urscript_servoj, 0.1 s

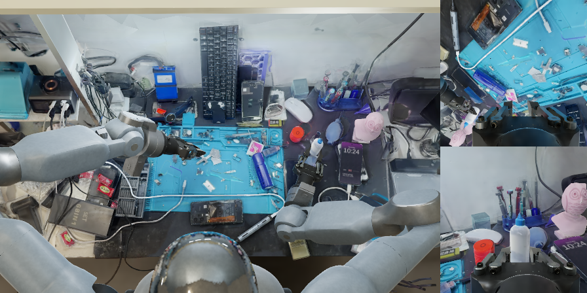R joints 4 39 -95 106 69 46 87, 498 -340 57, 88 -38 -29, -40 -92 -3, 31. L joints -58 -46 110 -111 56 -21 -1, 451 30 169, 20 -59 -78, 64 68 -35, 25. Camera 14 -15 1269, 38 -1 -93, -1 -100 1
servoj([0.0648, 0.6726, -1.6561, 1.8561, 1.1997, 0.8087, 1.5166]) # right
rq_move(179) # right
servoj([-1.0200, -0.8060, 1.9118, -1.9355, 0.9837, -0.3666, -0.0196]) # left
rq_move(192) # left

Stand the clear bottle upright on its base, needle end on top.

servoj([-0.0309, 0.6791, -1.5617, 1.8114, 1.1505, 0.8100, 1.5282]) # right
rq_move(207) # right
